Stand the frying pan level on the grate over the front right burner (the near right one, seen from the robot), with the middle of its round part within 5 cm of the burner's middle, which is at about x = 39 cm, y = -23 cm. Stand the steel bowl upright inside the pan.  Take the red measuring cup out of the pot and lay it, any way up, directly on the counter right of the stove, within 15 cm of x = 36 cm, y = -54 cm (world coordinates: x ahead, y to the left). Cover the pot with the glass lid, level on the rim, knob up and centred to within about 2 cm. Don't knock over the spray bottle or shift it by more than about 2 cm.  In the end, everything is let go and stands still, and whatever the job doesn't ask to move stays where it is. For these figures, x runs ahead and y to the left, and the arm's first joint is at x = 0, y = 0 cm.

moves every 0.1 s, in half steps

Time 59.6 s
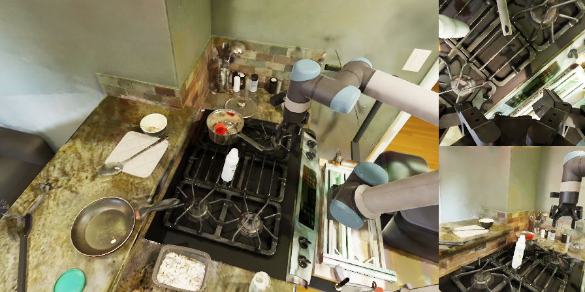C550 R563683409503600500585498552085

R475500488502492506500
R452500477503484510500
R411500454507470519500
R388500442508464525500
R366498431510456529500
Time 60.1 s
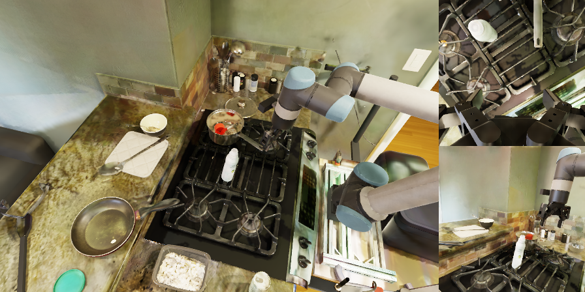C550 R546683401489599504574506567085

R365498428510456529500
R363500426510454529500
R363500426508456531500
R363500428508456531500
R363500428510456529500
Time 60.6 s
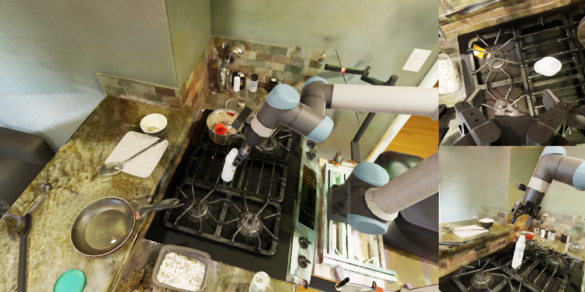C550 R514682385464593503543514589085

R365500428510454529500
R363500426510454529500
R365500426510454529500
R363500424510456529500
R365508428510454531500
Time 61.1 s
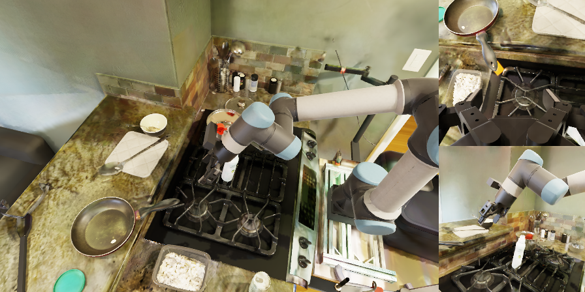C550 R482681368443582493505512599085

R365518428510454531500
R374540437512454531500
R382556444510456529500
R412558462508466523500
R438550472505474514500
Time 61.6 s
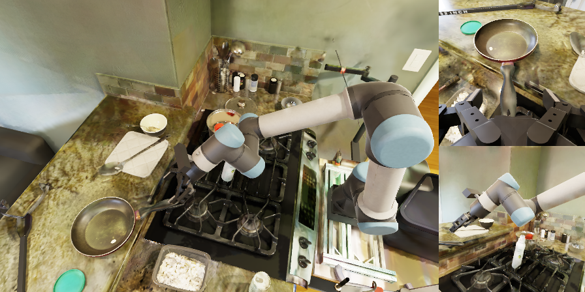C550 R457689357430569479473502596085

R473530486504488506500
R488516493
R500504498
R500504498
R502504498
R500504498
hold
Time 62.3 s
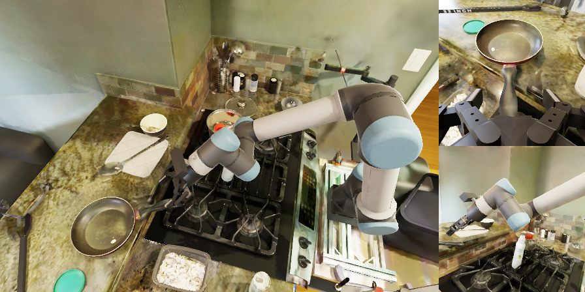C550 R453692355430567476468500595085

hold
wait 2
R488516493500500500492
R477532488500498500492
R457554479500498500477
R448564474500496500484
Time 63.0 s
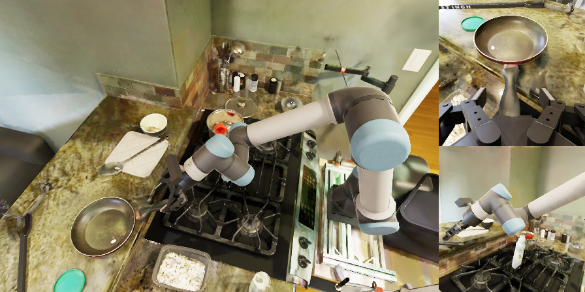C550 R448699352430567476467500594068

R446560472500498500481
R451550479500498500494
R463534485500500500492
R471528490
R484514493500500500492
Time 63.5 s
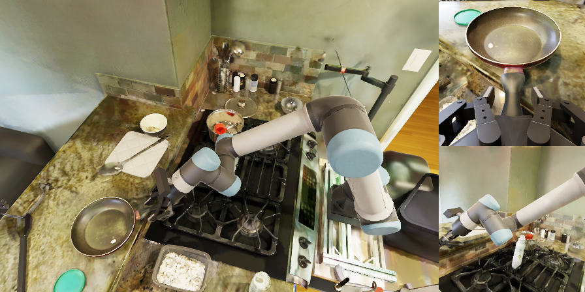C550 R439709348431567475466500594052

R490506497500500500495
R498500500500500502490
R498498500500500502494
R500498500500500500460
R500500502498502500460
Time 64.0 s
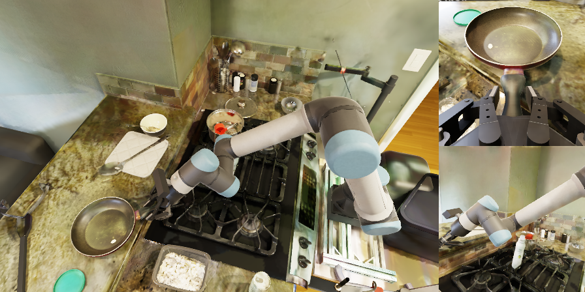C550 R439709348430567475466500594032

R502500500500502500461
R500498500500500500476
R500498500500500500476
R500496500500500500476
hold
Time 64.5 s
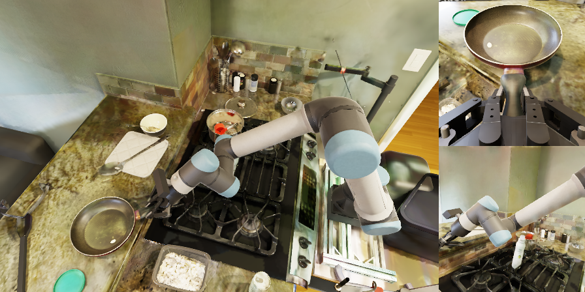C550 R439709348430567475466500594023

hold
hold
hold
R509480509
R521462515
R542436531500502502490
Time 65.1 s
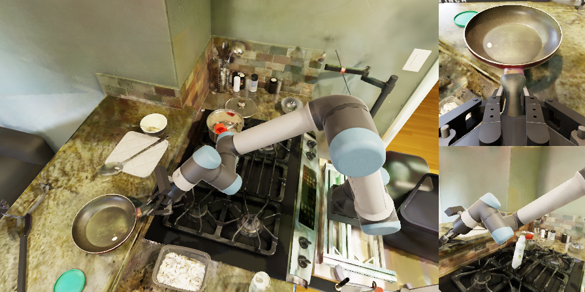C550 R441706350430567475466500594023

R553424542500504502490
R572414557500506500490
R584416566
R599426575500506500490
R605438579
